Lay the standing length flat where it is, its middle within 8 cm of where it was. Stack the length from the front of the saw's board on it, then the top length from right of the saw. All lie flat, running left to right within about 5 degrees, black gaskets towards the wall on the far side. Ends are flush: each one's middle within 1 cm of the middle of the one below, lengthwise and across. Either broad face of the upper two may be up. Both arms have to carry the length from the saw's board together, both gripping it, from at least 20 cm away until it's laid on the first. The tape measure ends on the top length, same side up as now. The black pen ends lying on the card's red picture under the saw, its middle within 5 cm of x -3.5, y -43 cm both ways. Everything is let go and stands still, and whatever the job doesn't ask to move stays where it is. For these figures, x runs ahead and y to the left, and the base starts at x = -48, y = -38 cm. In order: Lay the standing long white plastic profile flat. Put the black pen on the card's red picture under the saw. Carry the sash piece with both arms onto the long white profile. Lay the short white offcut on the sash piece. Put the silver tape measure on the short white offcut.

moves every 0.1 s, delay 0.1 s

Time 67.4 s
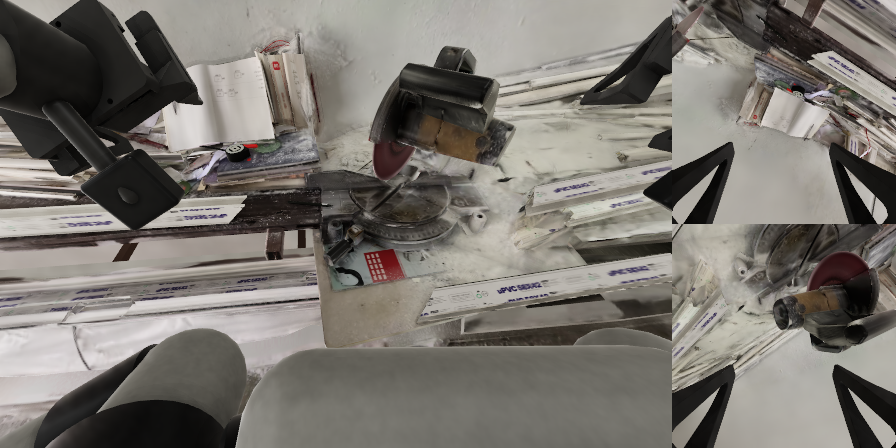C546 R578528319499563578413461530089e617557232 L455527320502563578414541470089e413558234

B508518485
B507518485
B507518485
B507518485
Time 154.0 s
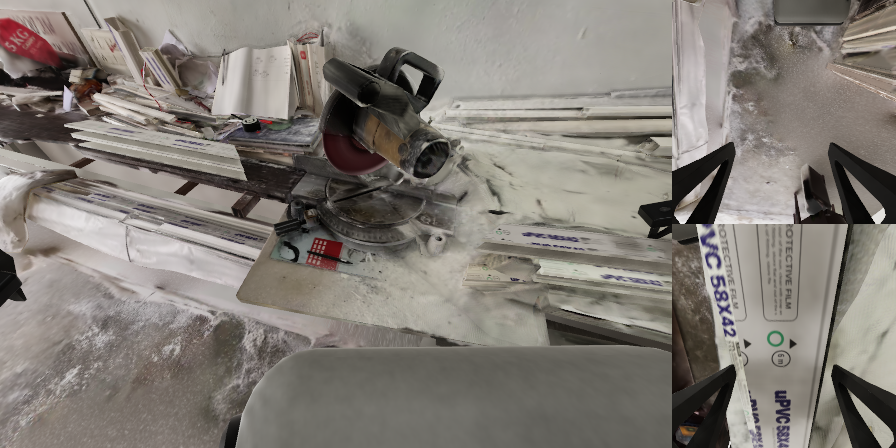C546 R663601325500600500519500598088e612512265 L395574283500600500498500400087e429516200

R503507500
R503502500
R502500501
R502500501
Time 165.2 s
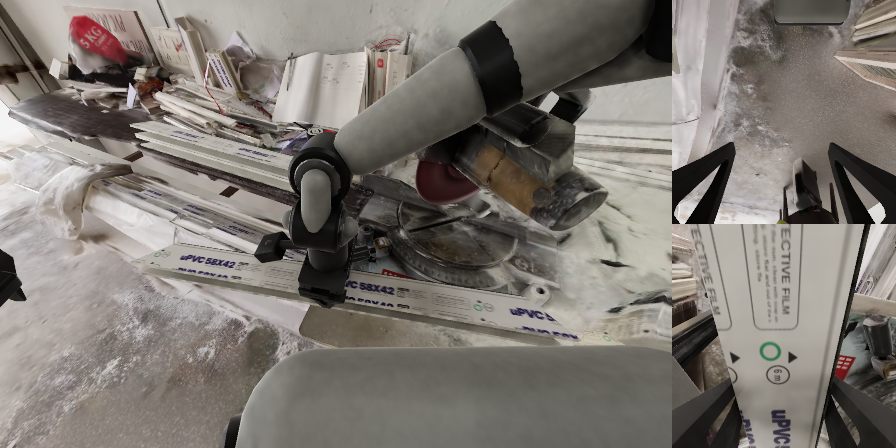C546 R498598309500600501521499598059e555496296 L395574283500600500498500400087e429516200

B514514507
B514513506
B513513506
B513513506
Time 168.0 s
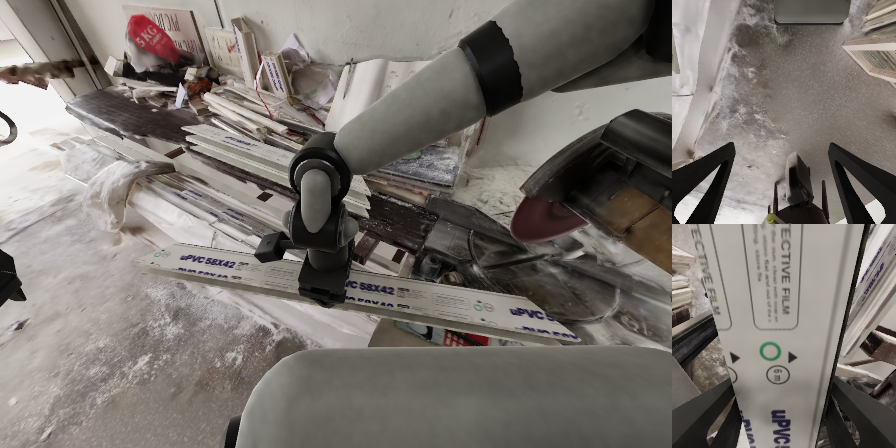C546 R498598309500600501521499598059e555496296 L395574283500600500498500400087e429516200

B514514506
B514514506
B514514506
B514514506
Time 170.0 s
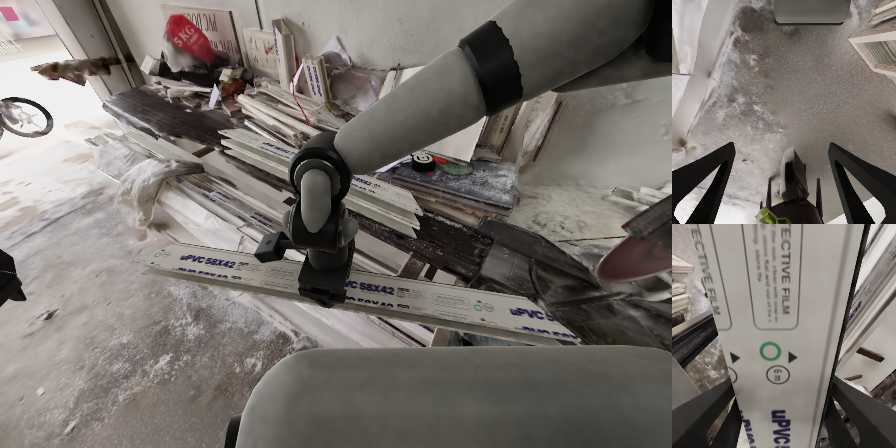C546 R498598309500600501521499598059e555496296 L395574283500600500498500400087e429516200

B514514507
B514514506
B514514506
B513514506
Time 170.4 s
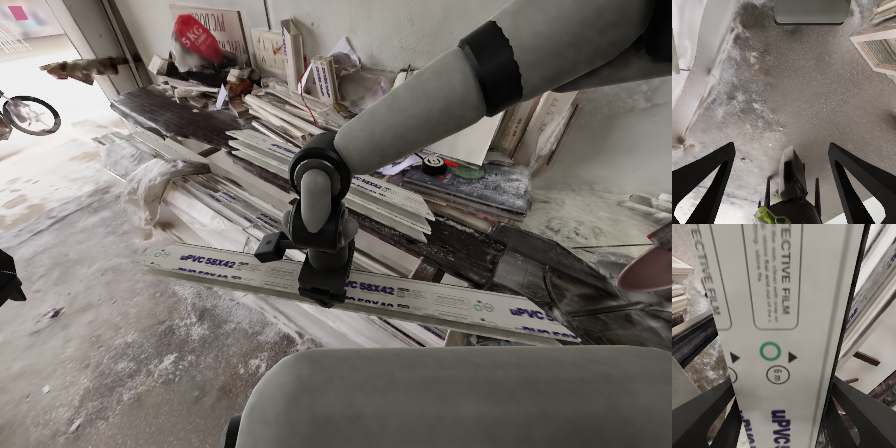C546 R498598309500600501521499598059e555496296 L395574283500600500498500400087e429516200

B513513507
B513513507
B514513507
B514514507
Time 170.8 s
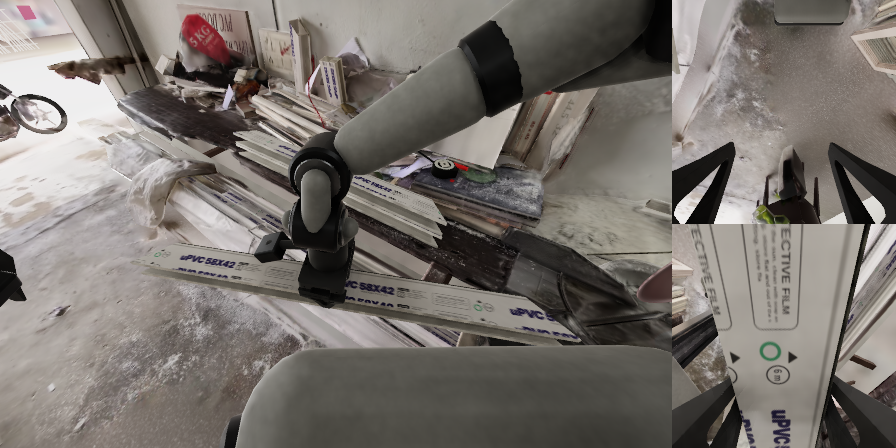C546 R498598309500600501521499598059e555496296 L395574283500600500498500400087e429516200

B514514506
B514514506
B514514507
B514513507
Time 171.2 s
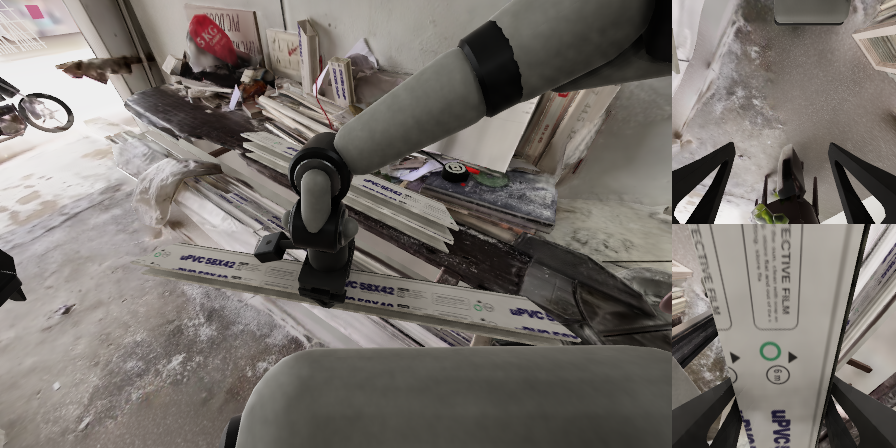C546 R498598309500600501521499598059e555496296 L395574283500600500498500400087e429516200

B514513507
B514513507
B514514506
B514514506
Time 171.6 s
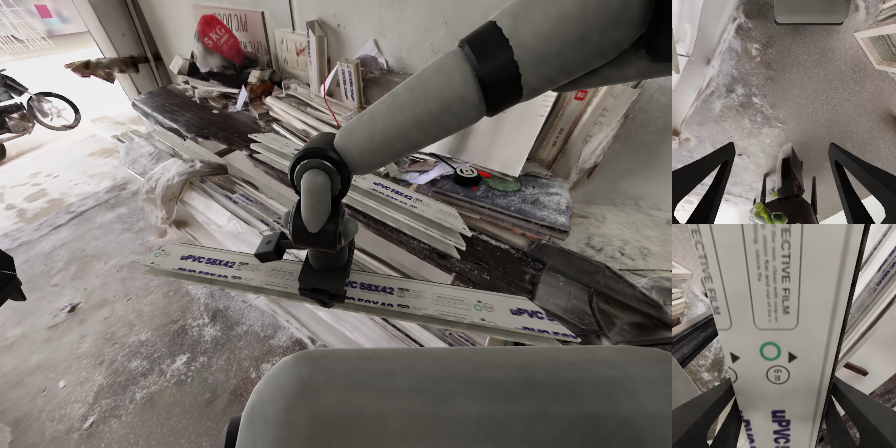C546 R498598309500600501521499598059e555496296 L395574283500600500498500400087e429516200

B514514506
B514514507
B514513507
B514513507
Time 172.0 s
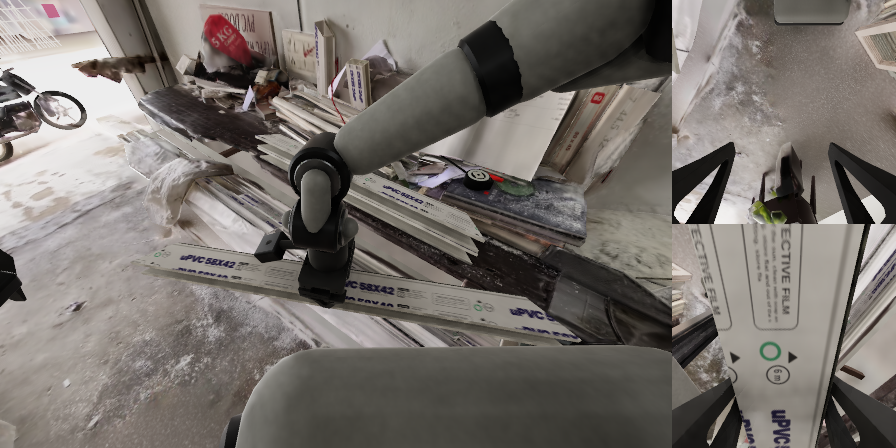C546 R498598309500600501521499598059e555496296 L395574283500600500498500400087e429516200

B513513507
B513514506
B513514506
B514514507
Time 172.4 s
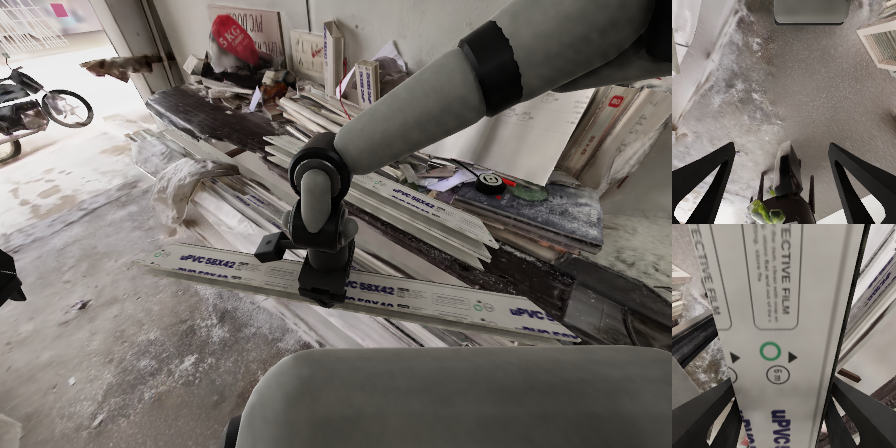C546 R498598309500600501521499598059e555496296 L395574283500600500498500400087e429516200

B514514507
B514514507
B514513506
B514513506
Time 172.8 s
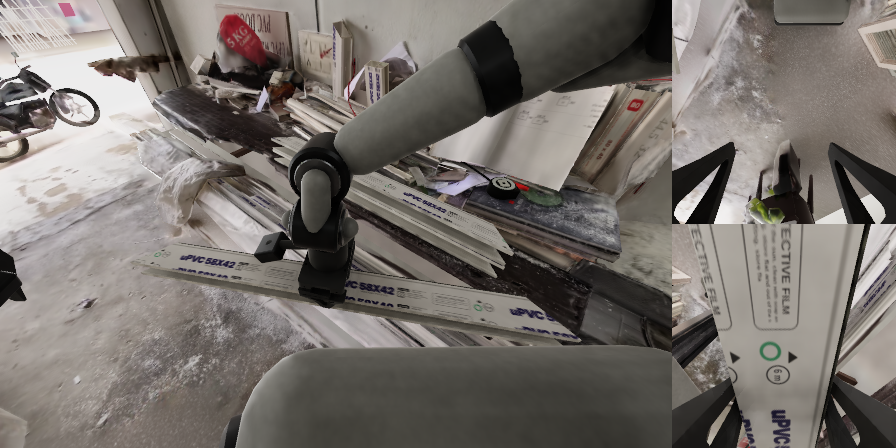C546 R498598309500600501521499598059e555496296 L395574283500600500498500400087e429516200

B514513507
B514514507
B514514507
B514514507
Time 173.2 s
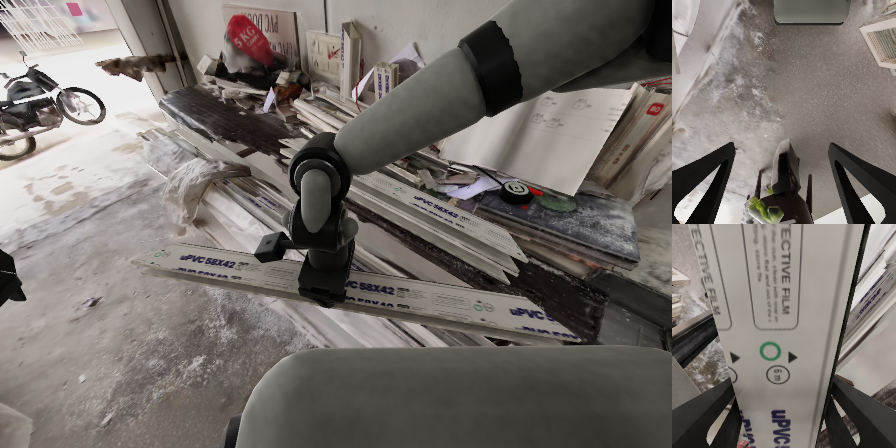C546 R498598309500600501521499598059e555496296 L395574283500600500498500400087e429516200

B514514506
B513513506
B513513506
B510510504
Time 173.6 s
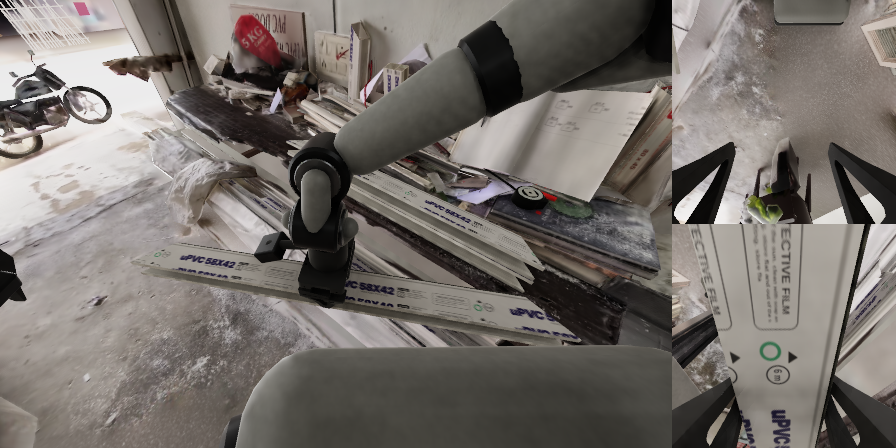C546 R498598309500600501521499598059e555496296 L395574283500600500498500400087e429516200

B507506502
B504503501
hold
hold
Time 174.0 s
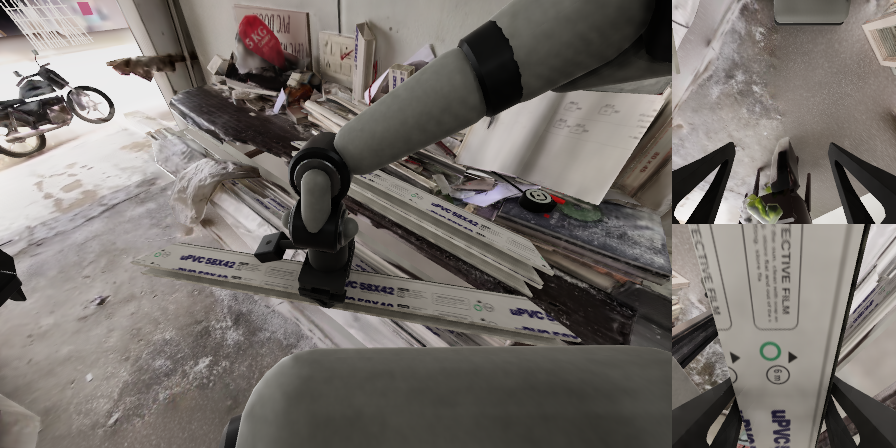C546 R498598309500600501521499598059e555496296 L395574283500600500498500400087e429516200

hold
R507495512499504500490
R513490524499507500490
R520486538500511501490e509487489
R523484543501512500490e507487488
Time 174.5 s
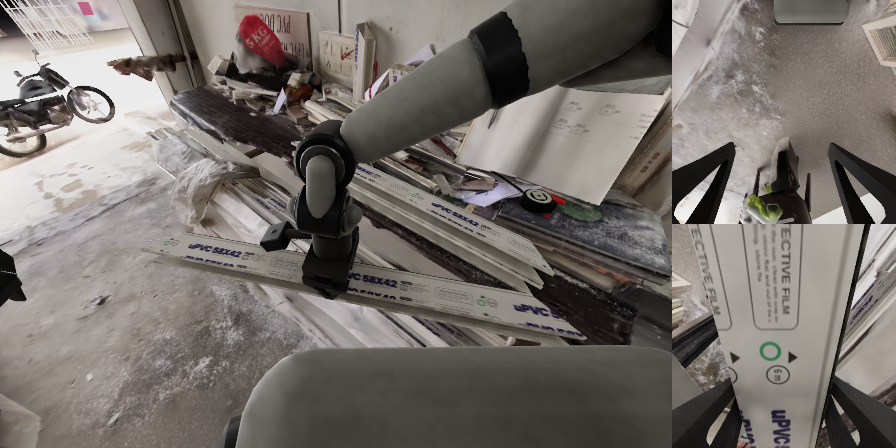C546 R500596313500600499526501596059e557496295 L395574283500600500498500400087e429516200

R524482543501512500490
R523482542501512500490
R524483541500512500490
R524484540500512500490
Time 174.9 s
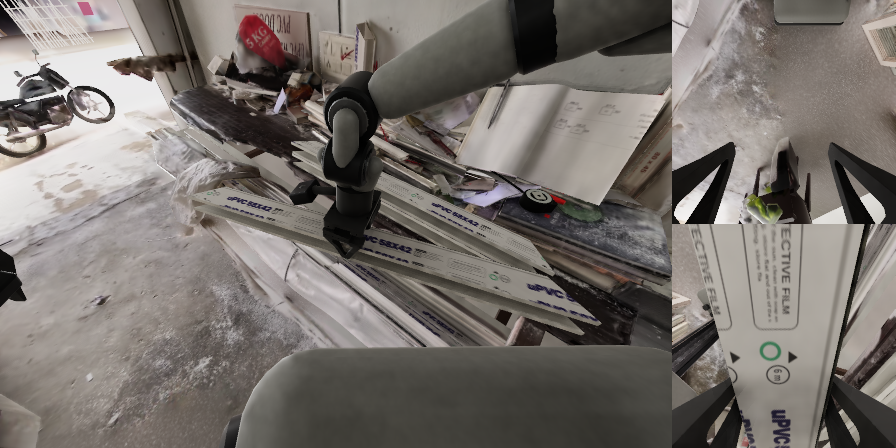C546 R509590330500600500542500591059e560493293 L395574283500600500498500400087e429516200

R523484540500512500490
R524484539500512500490
R524485539500512500490
R523486539499512500490
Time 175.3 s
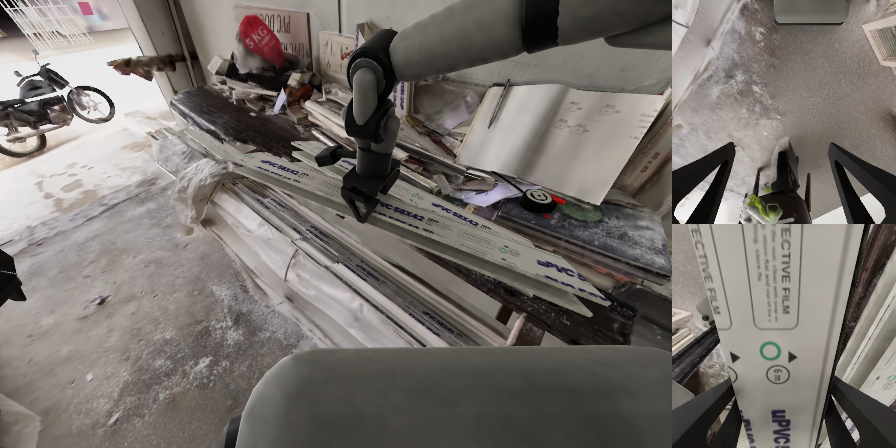C546 R518584346500600500556500583059e561495295 L395574283500600500498500400087e429516200

R522490540499510500490
R519494540499508501490
R517503539499506500490
R516508540500504500490
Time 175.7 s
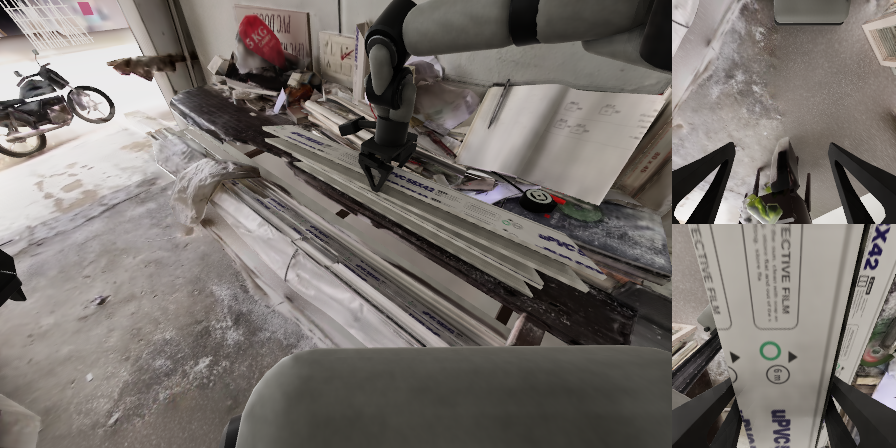C546 R527580363500600500567500575059e559500299 L395574283500600500498500400087e429516200

R512512535
R507513531e471520509
R503510522e475516506
R502506514
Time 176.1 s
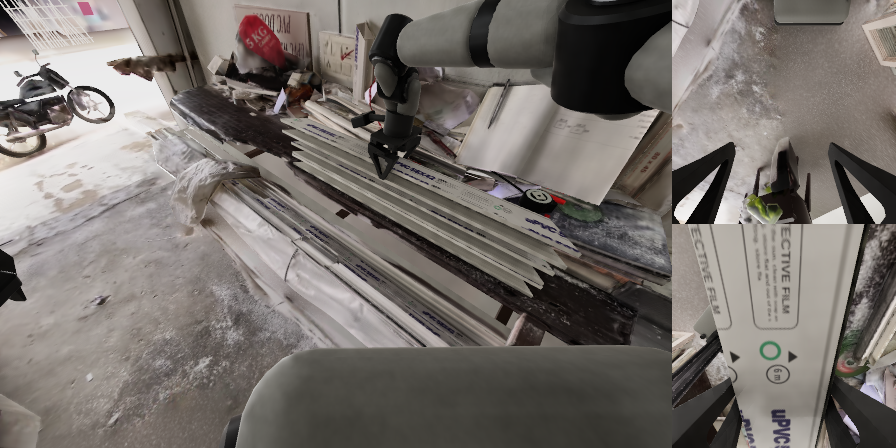C546 R533584377500600500569500573059e551507303 L395574283500600500498500400087e429516200

R499502506
R500499503
R500498501
R501498501
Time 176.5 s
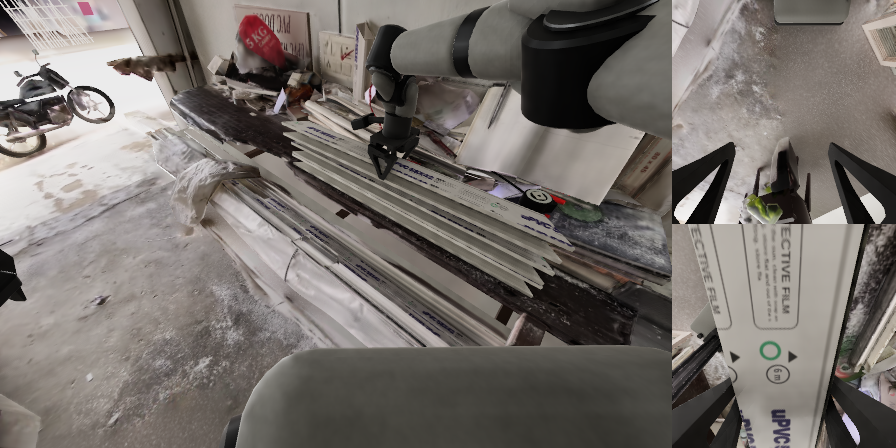C546 R533586379500600499568501573059e547509304 L395574283500600500498500400087e429516200

R501498501
R501498501
R501498501
R501498501
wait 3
R504503500
R508509499500501500490
R511513498
